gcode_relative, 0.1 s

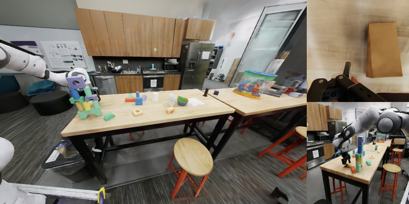R 624 82 28, -20 -16 -97, 38 -92 8, 84. Camera -51 -500 483, 87 2 -49, 3 -100 2

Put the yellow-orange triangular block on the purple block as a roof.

G91 G1 X0.0 Y0.0 Z0.0 A0.2 B0.0 C0.1 S43.8
